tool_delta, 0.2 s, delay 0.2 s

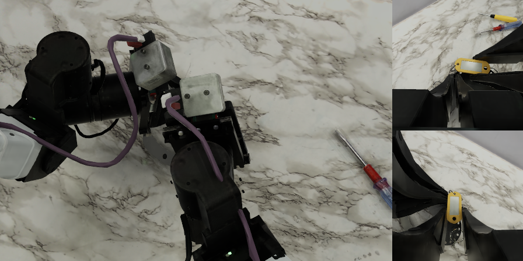R 25 635 290, -1 24 97, 97 -25 7, 20. L 5 651 322, 96 16 24, 24 -1 -97, 2. Camera 755, 0 92 38, 100 0 0

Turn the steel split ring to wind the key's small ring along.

R493504495501502501480 L499500500501499499498
